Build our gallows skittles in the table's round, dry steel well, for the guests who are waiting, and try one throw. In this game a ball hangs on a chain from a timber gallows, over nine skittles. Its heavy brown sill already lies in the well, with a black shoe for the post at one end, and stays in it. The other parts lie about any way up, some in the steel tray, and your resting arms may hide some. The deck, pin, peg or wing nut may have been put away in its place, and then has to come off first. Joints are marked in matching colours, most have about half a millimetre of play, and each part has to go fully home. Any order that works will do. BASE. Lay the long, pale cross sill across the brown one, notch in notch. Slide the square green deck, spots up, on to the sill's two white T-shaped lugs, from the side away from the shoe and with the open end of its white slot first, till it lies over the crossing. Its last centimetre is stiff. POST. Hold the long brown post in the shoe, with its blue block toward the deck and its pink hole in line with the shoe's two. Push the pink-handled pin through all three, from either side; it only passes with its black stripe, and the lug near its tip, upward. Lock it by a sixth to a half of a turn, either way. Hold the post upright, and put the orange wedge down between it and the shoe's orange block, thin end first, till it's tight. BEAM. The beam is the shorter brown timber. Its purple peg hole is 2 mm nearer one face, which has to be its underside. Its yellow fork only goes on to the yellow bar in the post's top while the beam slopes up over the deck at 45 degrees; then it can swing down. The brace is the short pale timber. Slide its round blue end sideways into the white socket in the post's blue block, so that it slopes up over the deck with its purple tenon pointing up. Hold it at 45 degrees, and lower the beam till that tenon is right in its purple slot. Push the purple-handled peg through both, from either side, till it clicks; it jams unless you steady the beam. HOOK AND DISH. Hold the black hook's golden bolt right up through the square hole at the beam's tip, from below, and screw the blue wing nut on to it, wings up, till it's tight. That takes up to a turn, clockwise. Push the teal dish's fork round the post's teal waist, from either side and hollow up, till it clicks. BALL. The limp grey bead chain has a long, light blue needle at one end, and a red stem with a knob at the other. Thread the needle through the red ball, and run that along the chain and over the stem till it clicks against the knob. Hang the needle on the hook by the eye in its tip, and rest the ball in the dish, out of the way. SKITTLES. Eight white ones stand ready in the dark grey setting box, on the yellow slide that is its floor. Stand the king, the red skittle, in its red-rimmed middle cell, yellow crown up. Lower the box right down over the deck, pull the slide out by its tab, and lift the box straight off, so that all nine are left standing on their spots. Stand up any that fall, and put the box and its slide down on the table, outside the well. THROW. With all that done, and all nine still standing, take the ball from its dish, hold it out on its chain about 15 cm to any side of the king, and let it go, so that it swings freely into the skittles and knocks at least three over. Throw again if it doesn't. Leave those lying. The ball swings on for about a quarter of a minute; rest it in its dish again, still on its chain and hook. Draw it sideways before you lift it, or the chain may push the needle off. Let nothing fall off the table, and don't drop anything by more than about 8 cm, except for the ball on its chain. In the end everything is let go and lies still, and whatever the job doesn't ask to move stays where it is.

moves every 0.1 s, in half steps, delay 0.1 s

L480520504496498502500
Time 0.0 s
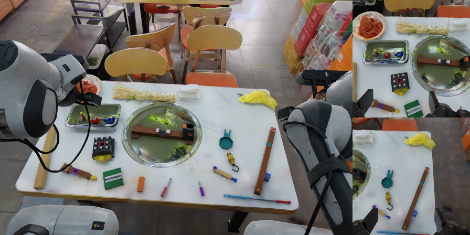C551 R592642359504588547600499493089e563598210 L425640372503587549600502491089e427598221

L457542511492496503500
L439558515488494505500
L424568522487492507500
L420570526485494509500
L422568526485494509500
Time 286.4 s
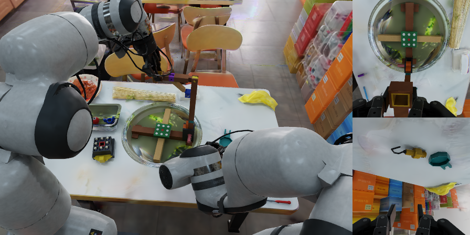C551 R554697363568551552441497580038e559572268 L483650418529596494518501598037e437574305

R512494495506504502500
R512494495506504502500
R512492495506504502500
R512494495
R508494495
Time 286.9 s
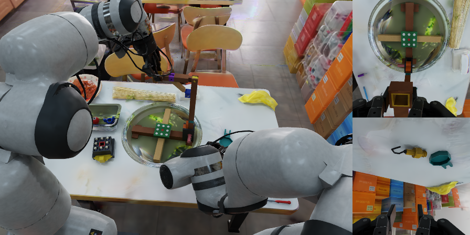C551 R555697362568551552442495581038e559572267 L483650418529596494518501598037e437574305

R504496496
hold
hold
hold
hold
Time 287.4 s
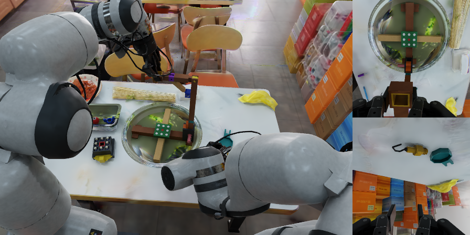C551 R555696362568550553442494581038e560572265 L483650418529596494518501598037e437574305

R499512486499512510500
R500520472500524520500
R497526464504532528500
R493524463505536533500
R491522463507538533500
R489520463507538533500
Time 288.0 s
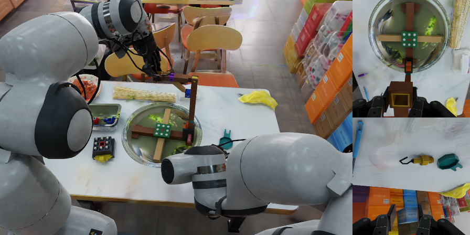C551 R555701355568562540461484591038e560572265 L483650418529596494518501598037e437574305

R487520465507540533500
R487520465508540531500
R485520465510540531500
R483520467510542531500
R480520468510542529500
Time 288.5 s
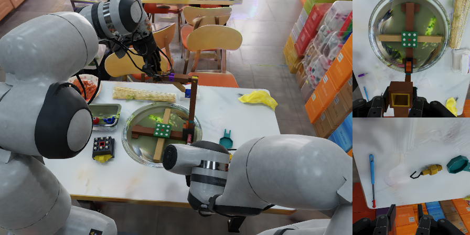C551 R551706348561575525492474596038e562572262 L483650418529596494518501598037e437574305

R480518470508542529500
R478518472508542529500
R478518472508542529500
R476516474508542527500
R476516474508544527500
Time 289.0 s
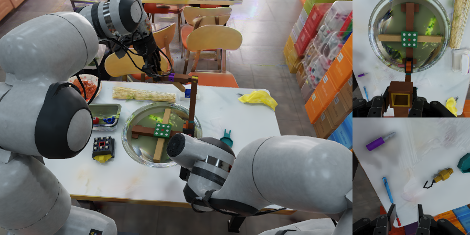C551 R545709343550586513524471593038e563572261 L483650418529596494518501598037e437574305

R476516476508544525500
R476516478508544525500
R473514482506544525500
R473514482506546525500
R473514484506546525500
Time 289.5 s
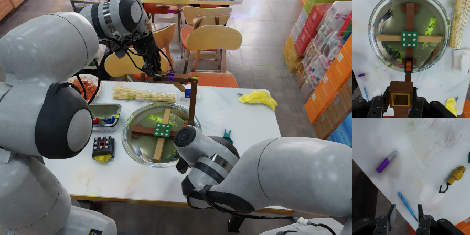C551 R539712340536593505555474580038e564572260 L483650418529596494518501598037e437574305

R473514484506546523500
R475514486504546522500
R475512486504546522500
R477512488504546522500
R477512488504548522500
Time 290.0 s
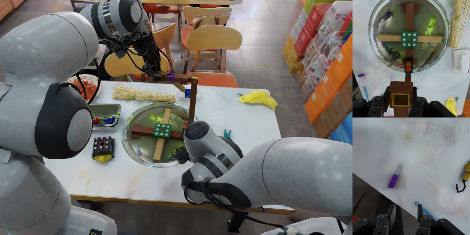C551 R532714339519598501580484558038e565572260 L483650418529596494518501598037e437574305

R479512488502548522500
R479512490502548520500
R481514490500548520500
R481518490500548520500
R489526489499532514500
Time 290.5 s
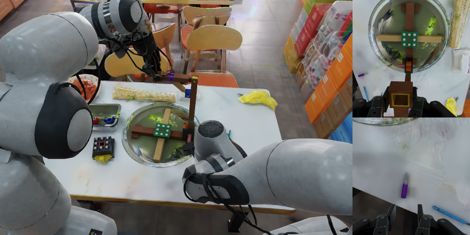C551 R527716339503600501595497530038e567572260 L483650418529596494518501598037e437574305

R497530490498518506500
R499532488496508500500
R497534488494504500500
R493538487492502499500
R493540487492502499500
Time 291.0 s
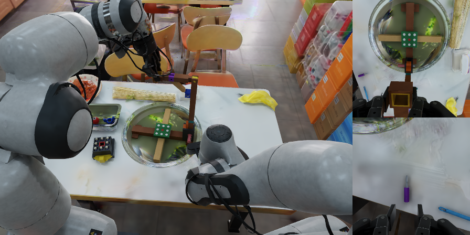C551 R528718339500600504597500523038e567572261 L483650418529596494518501598037e437574305

R491542487490500497500
R491536487490500497500
R493530489490500497500
R493524491492500497500
R493520491492500497500
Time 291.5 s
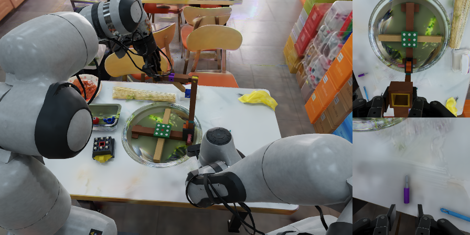C551 R528721339499600503597500522038e566571264 L483650418529596494518501598037e437574305

R493518491492500497500
R493518491492500497500
R492516493492500497500
R490512497
R492506501
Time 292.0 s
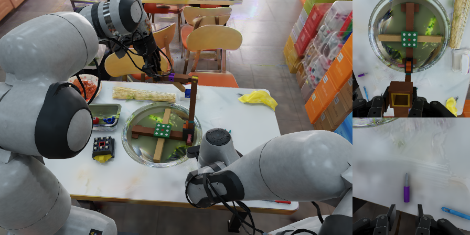C551 R527723337500600500598500522038e565571267 L483650418529596494518501598037e437574305

R494502502
hold
R506496500
R508496501
R508496501
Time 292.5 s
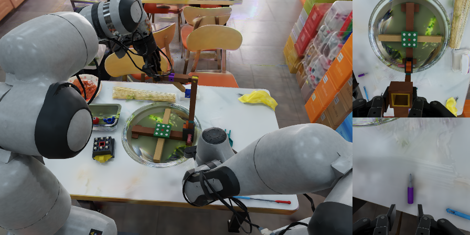C551 R526724337500600499598500522038e564571270 L483650418529596494518501598037e437574305

R508496501
R506496500
R504494500
R502494500
R502494500
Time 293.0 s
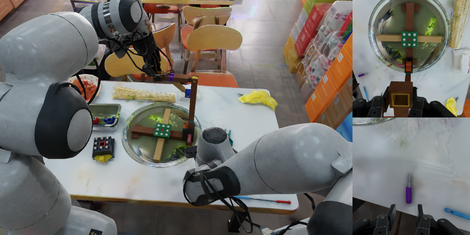C551 R526724338500600499597500522038e564571269 L483650418529596494518501598037e437574305

R502494500
R502494500
R502496500
hold
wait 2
R502502496
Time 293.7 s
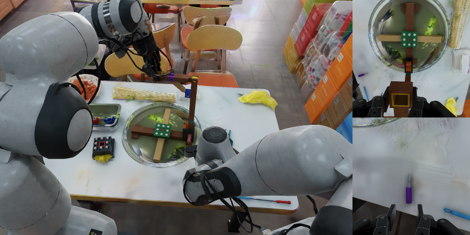C551 R526723338500600499597500522038e564571269 L483650418529596494518501598037e437574305

R502502496
R504524496
R504544496
R502544498
R498556500
R494560502
R492560501
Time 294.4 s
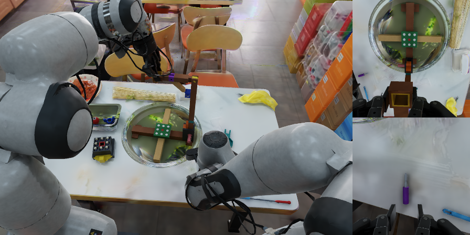C551 R528727337502600501597498523038e563571273 L483650418529596494518501598037e437574305

R492558501
R490548501
R488540501
R488536503
R486536505
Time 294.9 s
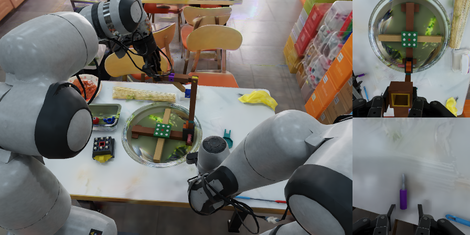C551 R529733337502600500597498523038e561572282 L483650418529596494518501598037e437574305

R486536505
R486538505
R486534505
R485528507496502504500
R485522509496502504500
